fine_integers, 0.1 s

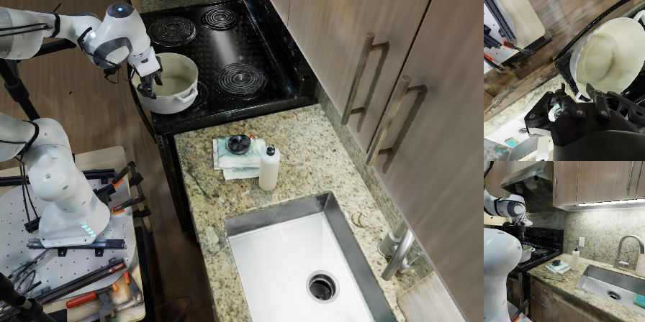R 310 294 222, 12 13 -98, 52 84 17, 55. Camera 312 -738 1149, 17 57 -80, 96 -28 0
30982,29368,22230,8387,29365,2406,5483

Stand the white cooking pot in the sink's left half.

29302,30897,22235,8482,29526,2498,5492
